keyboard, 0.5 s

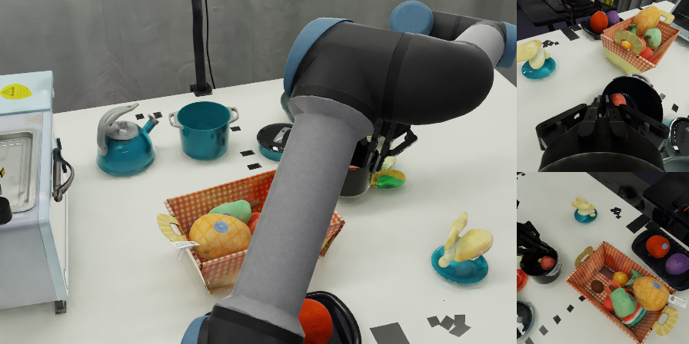R 223 836 1112, -34 76 -55, -90 -11 42, 8. Camera 915, 0 61 79, 100 0 0

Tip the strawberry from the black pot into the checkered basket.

> a7 r109 s21 i4 e3 l6 x8
